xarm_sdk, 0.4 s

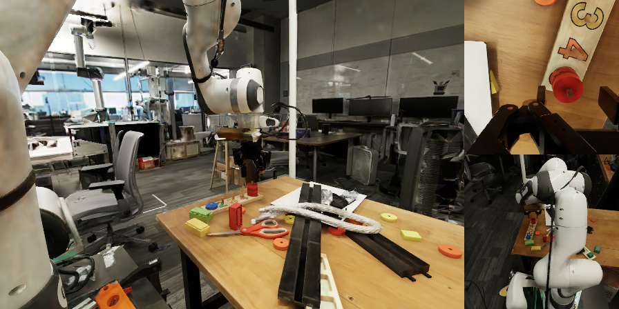R 589 246 80, 1 0 -100, -21 98 0, 56. Camera 76 -304 319, 60 77 -21, 78 -62 -3
arm.set_servo_cartesian([588.7, 246.1, 80.1, 179.8, 0.5, -167.9])
arm.set_gripper_position(570)

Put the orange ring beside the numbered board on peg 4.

arm.set_servo_cartesian([537.1, 219.3, 94.4, 180.0, -0.4, -144.2])
arm.set_gripper_position(571)
